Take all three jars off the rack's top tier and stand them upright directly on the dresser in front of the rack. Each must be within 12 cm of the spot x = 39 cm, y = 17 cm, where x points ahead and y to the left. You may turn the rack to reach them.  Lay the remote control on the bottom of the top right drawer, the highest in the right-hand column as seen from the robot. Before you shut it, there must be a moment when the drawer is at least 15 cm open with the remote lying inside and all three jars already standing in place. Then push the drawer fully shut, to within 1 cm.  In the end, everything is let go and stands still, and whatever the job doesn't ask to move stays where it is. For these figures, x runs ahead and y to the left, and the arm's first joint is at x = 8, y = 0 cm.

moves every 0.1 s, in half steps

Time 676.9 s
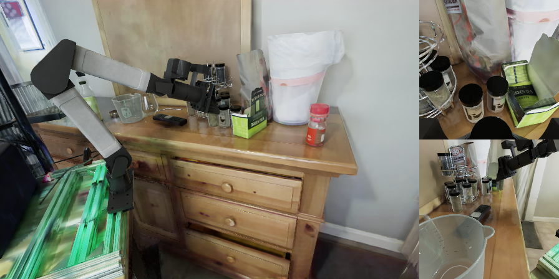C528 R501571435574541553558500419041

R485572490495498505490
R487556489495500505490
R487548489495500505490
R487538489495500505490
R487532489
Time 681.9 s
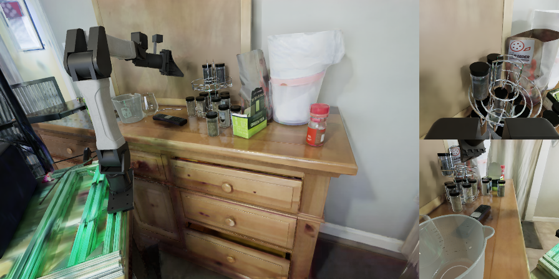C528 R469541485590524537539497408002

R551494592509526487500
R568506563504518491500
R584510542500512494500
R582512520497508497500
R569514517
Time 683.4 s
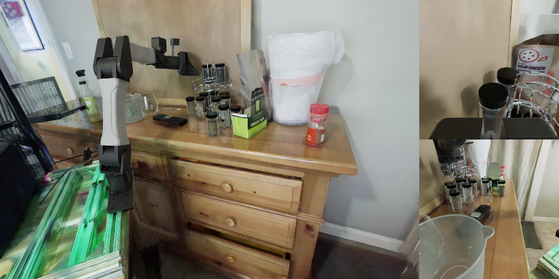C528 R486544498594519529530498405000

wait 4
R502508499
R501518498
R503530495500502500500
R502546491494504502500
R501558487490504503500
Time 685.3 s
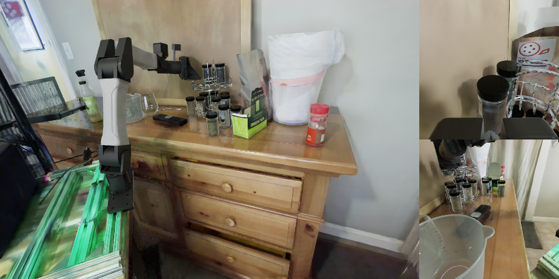C528 R487549499594517528529501404000

R497518490494502502500
R498518492494500500500
R491514482494486500500
R486512473492472500500
R483512459488454501500
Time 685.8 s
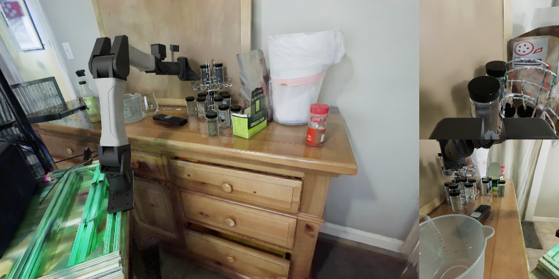C528 R485549495593516533533503406000

R482512455488442501500
R489512451488440501500
R495512450487442499500
R504512451489446499500
R509512450491450496500
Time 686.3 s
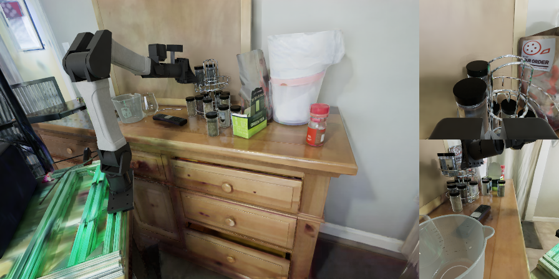C528 R485548483577517561562503421000

R518510452491456496500
R524510452491458496500
R530510459491460498500
R532510465493458498500
R529510476495456497500
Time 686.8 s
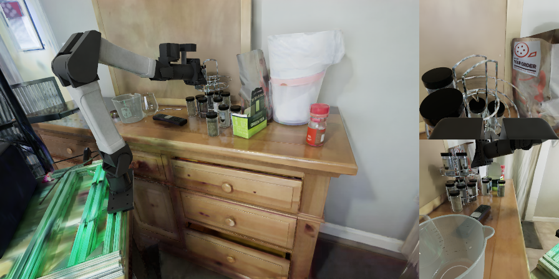C528 R495549471565518574575501434000

R528508480496454499500
R530508490496454499500
R539506498496454499500
R544502511497450497500
R546502517497448497500
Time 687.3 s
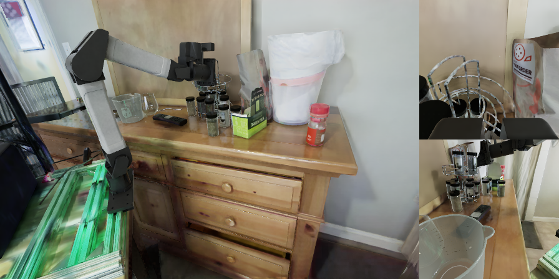C528 R506549468545518587589502454000

R544502524497444497500
R545502529498442499500
R533500531499444496500
R524500529501450496500
R510484520501464496500
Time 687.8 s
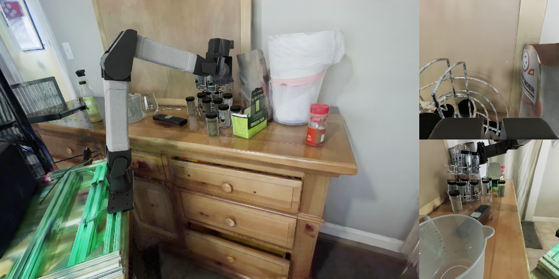C528 R515550472518520596598503481000

R503466512503478495500
R500448506502488493500
R505432503504494491500
R510420477505498488514
R510414452507498486511
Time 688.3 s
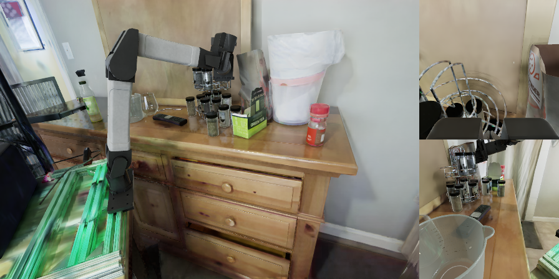C528 R513548471510523597599510488008

R484412432500496484531
R464404419492496479518
R434402433483494474536
R421404453477492467522
R434404478483490461521
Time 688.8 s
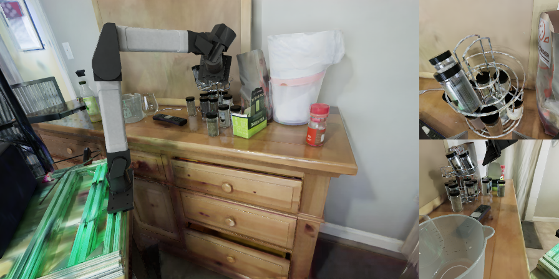C528 R500547456504543590597519487061

R453406496491490457506
R480416503500492463505
R495428503504496468500
R502432506509496473500
R500432506510496477500
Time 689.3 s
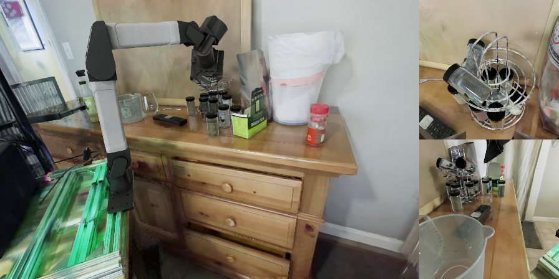C528 R497545455505548587599511488066

R496430507511496478500
R496430507511496478500
R493438506509496481500
R493454504509496485500
R497478503504498493500
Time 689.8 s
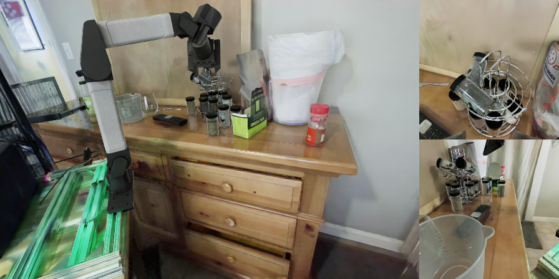C528 R496536455508544589600501490066

R501498504
R503504503
R503506503
R503506503
R503506503
R502506501
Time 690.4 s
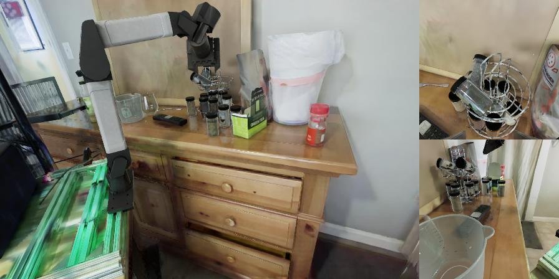C528 R496535455509543590600500490066

R502506501
R502506501
R502506501
R502506501
R502506501
R501504502
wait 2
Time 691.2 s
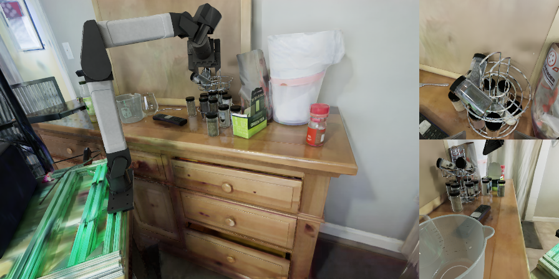C528 R496536456508544590600501491066

hold
R491496506494494491500
R485494512487488483500
R471492522474478464500
R466492528463472448500
R467492532458466435500
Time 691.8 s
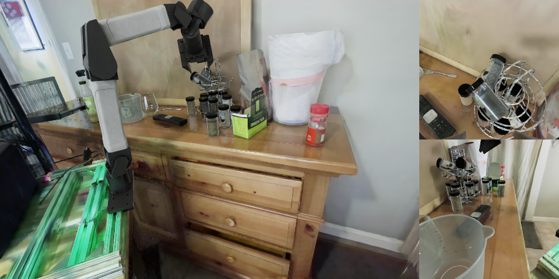C528 R487533461501554584599487507066

R473490532453464426500
R483498536453466424500
R490506542453468424500
R500520546457474433500
R507528548460480442500
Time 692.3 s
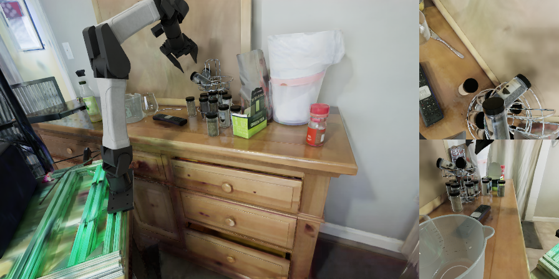C528 R477532473506572569580455540066

R514528536467488455500
R517524524474492464500
R518512506483498476500
R517504493490502484500
R513502488494504491500
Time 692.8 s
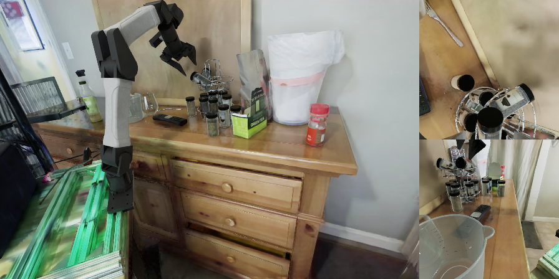C528 R478535479514577562569447550066

R509502487494504493500
R508504490495502495500
R506504490495502497500
R504504491
R502502493
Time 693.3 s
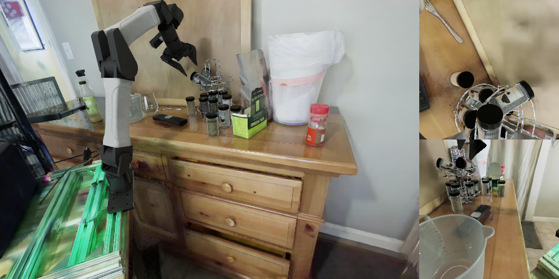C528 R479536479516578560568447551066

R501502496
hold
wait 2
R505512505
R510526514
R511536520
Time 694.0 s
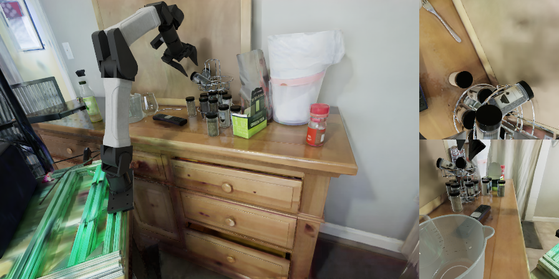C528 R479537480517578561568446550066

R509542518
R509540518
R507540519
R508540521
R508544521
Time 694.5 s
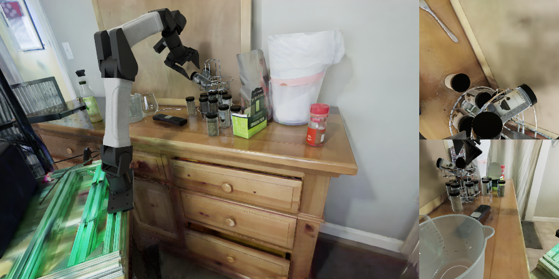C528 R481541483517577561567446550066

R506540515
R502532508
R502524506
R502520506
R502520506
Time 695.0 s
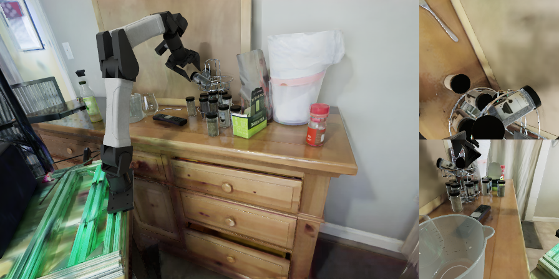C528 R481543484517578561568446550066

R502520506
R501520504
R501516502
R499508502
hold
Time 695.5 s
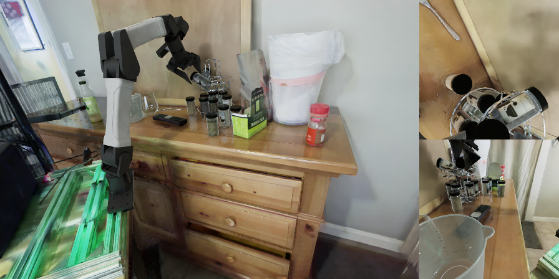C528 R482545484516579559568448551066

hold
hold
R500498500500500500463
R500498500500500500463
R500498500500500500477
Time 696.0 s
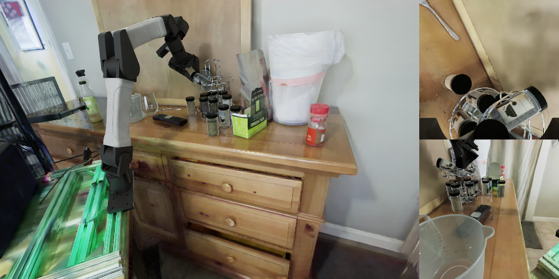C528 R482545484516579559568448551042

R500498500500500500487
R500498500500500500487
R498498501500500500487
R497480497507504494490
R497462495513506488490
R493444489521510484490
R491426482526512481490
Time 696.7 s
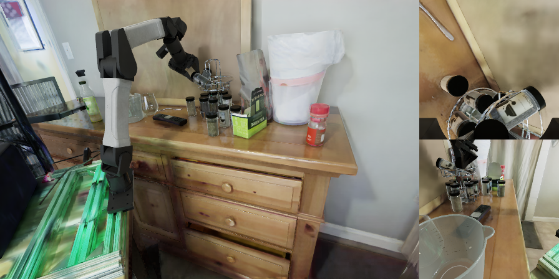C528 R482545485521576562568443546042

R485412469533516485490
R482402455540522487490
R479416427551532505490
R474436410557540520490
R473466400561542535490
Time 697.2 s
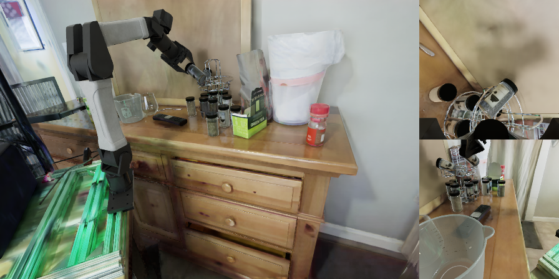C528 R478534478533555577572433518042

R481484399565544541490
R493508403564544547490
R495524410565540549490
R503538417565538549490
R506548420567536550490
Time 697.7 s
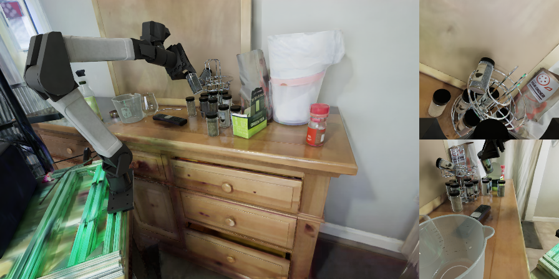C528 R480539460547529583583455469042

R507558424567536550490
R507564426567534550490
R502572439557526543490
R501578450547520537490
R494582470531512525490
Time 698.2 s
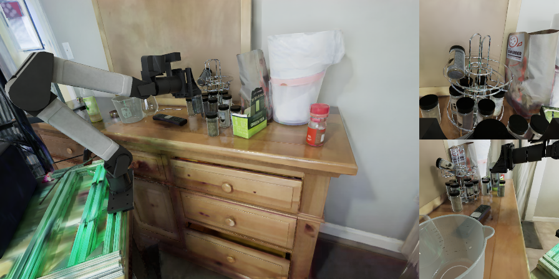C528 R484555448561512579580491440042

R491584482519506518490
R491574490511502510490
R495572491504500507490
R497546490
R497520490
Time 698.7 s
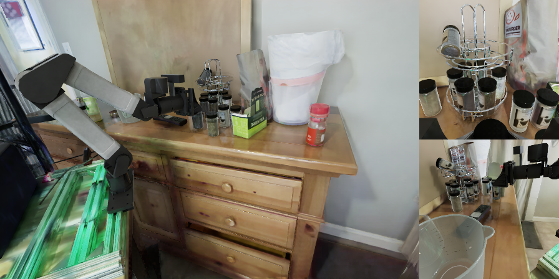C528 R483569446561512578579499438042

R498498494
R498492494
R498494494
R498494494
R497494497
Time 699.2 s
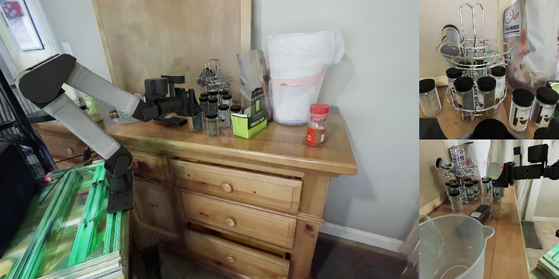C528 R483569446561512578579499438042

R497492497
R498490499
R499490498
R500494500
hold
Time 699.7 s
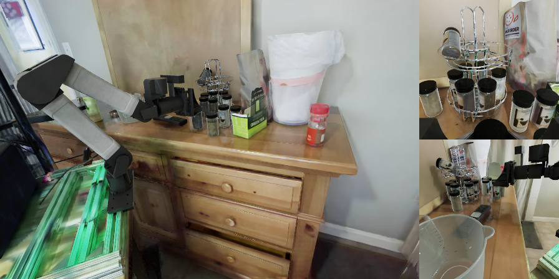C528 R483569446561511579579500439042

hold
hold
R500512500
R500524500
R500534500
R500542500495502505490
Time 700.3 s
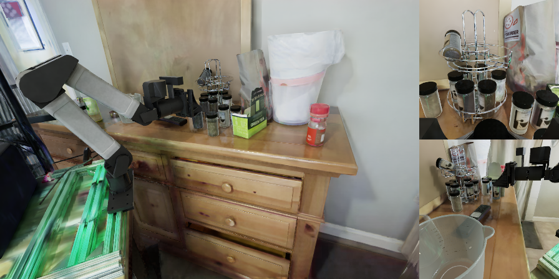C528 R483569446561507579579499439042

R500542500493502506490
R502534499495502505490
R501526502
R501522502
R502516501
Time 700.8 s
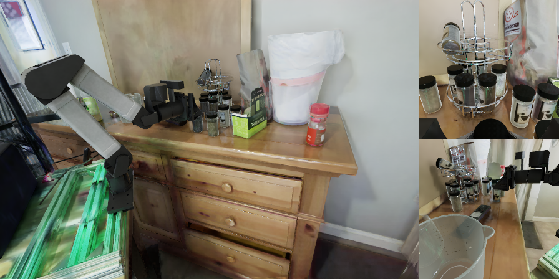C528 R483572446561509579579500439042

R501516502
R501516502
R502516501
R501516502
R500514500
R501514498
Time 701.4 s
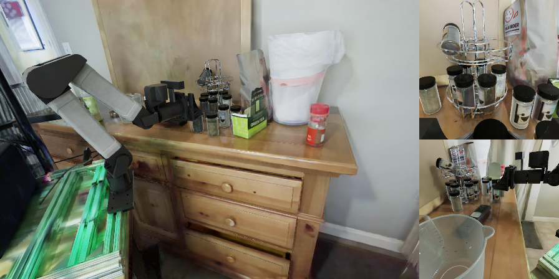C528 R483572446561508579579500439042

R501514498
R501512498
R502512499497500503516
R501512498497500503516
R500512500497500503513
R498492501
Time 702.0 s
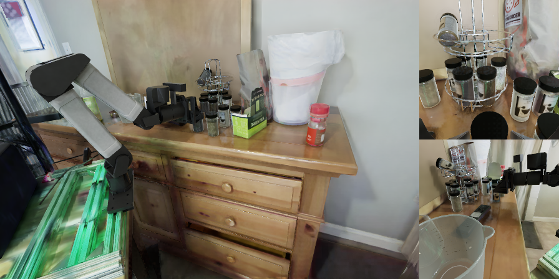C528 R483576446561513578579500438056

R501486502
R500486500
R500486500
R492464492
R483442482
R474408480503500495500
R475378484505502495500
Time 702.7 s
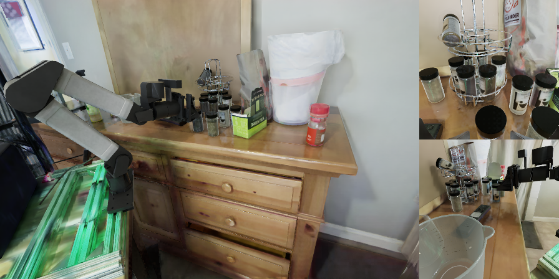C528 R478572441561518577579501438056

R486364535506508492481
R494364585506512492481
R500390618500518500472
R510416624493528506488
R523428616493532506473
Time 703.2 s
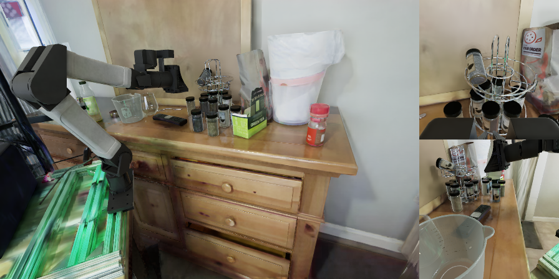C528 R474550463562519576578499437006

R529430608497532505492
R545452585501526502500
R554474572502520501500
R554498554500512500500
R550504549500506500500
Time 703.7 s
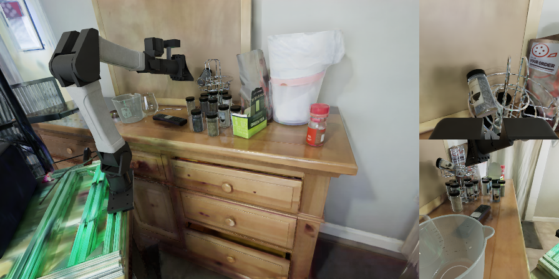C528 R480546480570522568570498429000

R537496530
R526486518
R512480513
R511480511
R511482511
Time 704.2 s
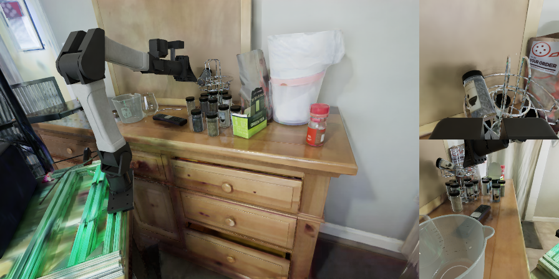C528 R483547481571523567569498428000

R511484511
R508488508
R503496505
hold
hold
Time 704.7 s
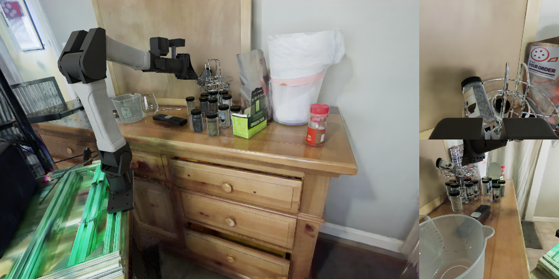C528 R485545482571521567569499427000

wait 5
R502508499
R502516499502502499500
R502526499
R501542496
R499558490494504502500
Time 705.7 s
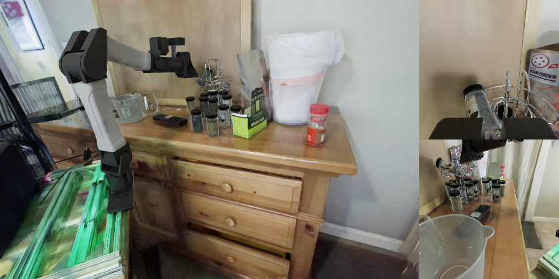C528 R485543484571516568569501428000

R499566488492504502500
R499560488490504503500
R497548488491502505500
R497538488492502502500
R496534486492502502500
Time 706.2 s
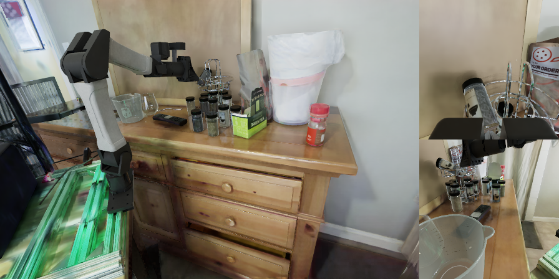C528 R485547484571516568569501428000

R496534486492502502500
R496534486493502504500
R497526490494502502500
R498520492494502502500
R499520490494502502500
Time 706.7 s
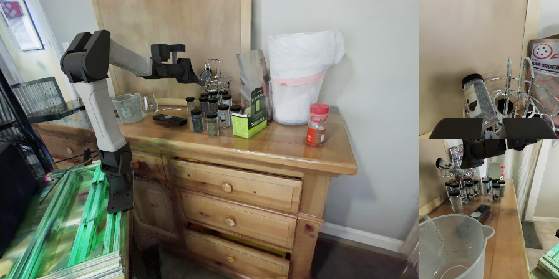C528 R485548484572516568569501427000

R499518490494502502500
R498518492494502502500
R497518497
R496518499495498503500
R494518502495498503500
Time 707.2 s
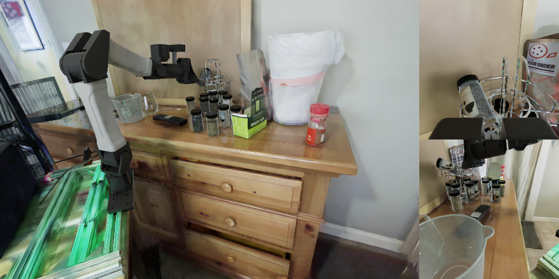C528 R486548483573516566567500426000

R496518501495498503500
R501512489495492503500
R505508478494486502500
R514508467496480501500
R519508464496474501500
R524508467496472501500
